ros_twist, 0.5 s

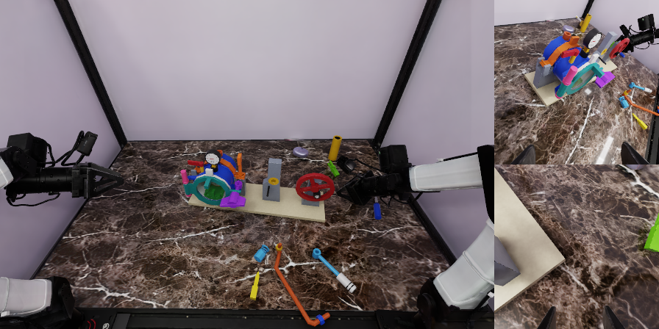R 380 -316 56, 55 46 -70, 67 -74 5, 37. L 264 323 220, 43 -82 -38, -72 -56 41, 71. Camera -173 -25 634, 76 3 -65, 2 -100 -2

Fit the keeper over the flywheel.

right_twist: {linear: {x: 0.078, y: -0.029, z: -0.049}, angular: {x: 0.25, y: -0.19, z: -0.31}}
right_gripper: {position: 0.036}
left_twist: {linear: {x: 0.000, y: 0.000, z: 0.000}, angular: {x: 0.00, y: 0.00, z: 0.00}}
left_gripper: {position: 0.070}
